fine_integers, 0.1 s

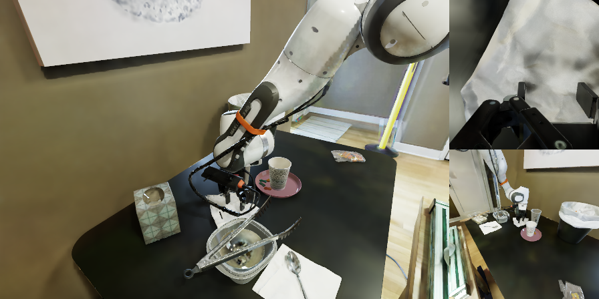R 607 104 17, -4 5 -100, 100 7 -4, 60. Camera 224 569 568, 59 -65 -47, -75 -66 -4
60661,10377,1701,-21023,-22507,-78,6009

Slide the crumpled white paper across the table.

54358,7367,1300,-19038,-24205,32,5974
